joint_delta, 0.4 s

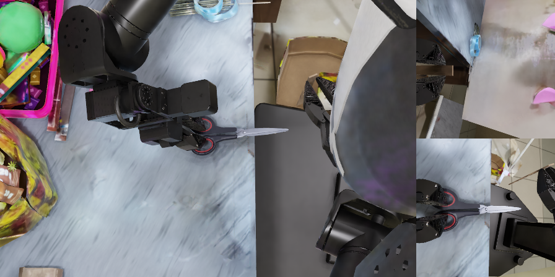R joints -65 -3 103 -50 7 -54 83, 273 -20 39, -44 -17 -88, -25 97 -6, 13. L joints -15 26 -112 -88 12 -23 49, 81 -151 61, 55 -81 -21, -83 -56 1, 17. Camera 202 263 966, 6 -28 -96, -98 -20 0

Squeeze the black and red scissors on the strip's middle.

R503501515484626363431487 L500500500500500500500485
